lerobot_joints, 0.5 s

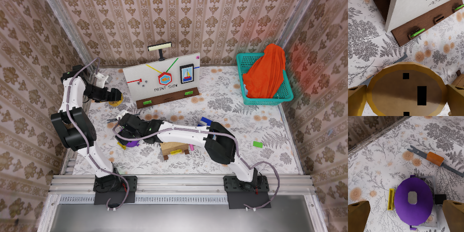R joints 69 125 103 -21 10 17, 220 248 144, 40 62 -67, 78 -61 -10, 80. L joints 15 106 94 -71 34 26, 376 323 173, 25 -51 -82, -24 -85 46, 84. Camera -165 4 949, 49 2 -87, 0 -100 -3
{"right_j1.pos": 69.5, "right_j2.pos": 124.9, "right_j3.pos": 103.3, "right_j4.pos": -21.3, "right_j5.pos": 10.1, "right_j6.pos": 17.2, "right_grip.pos": 87, "left_j1.pos": 14.7, "left_j2.pos": 105.8, "left_j3.pos": 93.6, "left_j4.pos": -71.3, "left_j5.pos": 34.4, "left_j6.pos": 25.8, "left_grip.pos": 90}

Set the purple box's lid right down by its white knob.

{"right_j1.pos": 70.1, "right_j2.pos": 131.9, "right_j3.pos": 107.2, "right_j4.pos": -27.0, "right_j5.pos": 13.8, "right_j6.pos": 17.3, "right_grip.pos": 88, "left_j1.pos": 14.4, "left_j2.pos": 103.1, "left_j3.pos": 91.1, "left_j4.pos": -68.7, "left_j5.pos": 30.8, "left_j6.pos": 29.2, "left_grip.pos": 82}
